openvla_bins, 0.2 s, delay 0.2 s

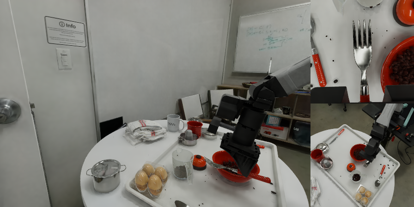R 278 210 469, -20 93 31, 48 -18 86, 12. Camera 424, 1 -97 -25

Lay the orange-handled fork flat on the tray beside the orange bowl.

129 145 129 127 130 125 0
